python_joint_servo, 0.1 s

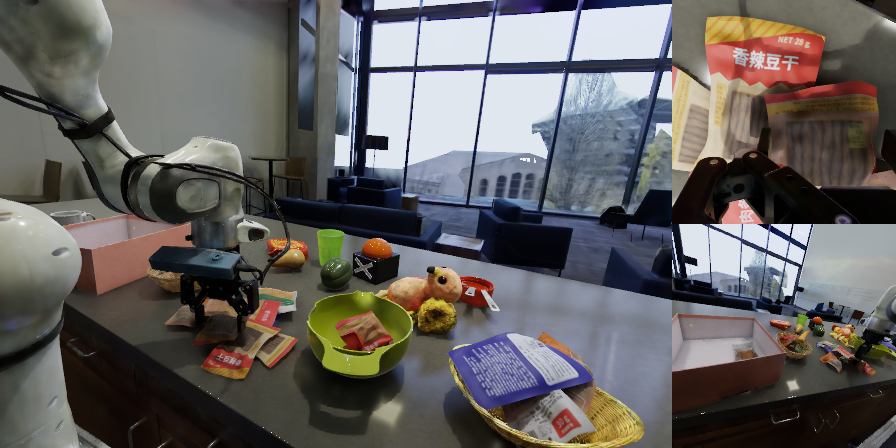R joints -3 -26 -3 -174 0 148 -20, 296 -28 38, -1 1 -100, -24 97 1, 82. Camera -127 -444 382, 89 39 -23, 41 -91 4
arm.servo_j([-0.060, -0.446, -0.047, -3.030, 0.005, 2.581, -0.356])
arm.gripper.move(0.082)

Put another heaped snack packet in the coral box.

arm.servo_j([-0.064, -0.415, -0.040, -3.030, -0.007, 2.622, -0.348])
arm.gripper.move(0.081)
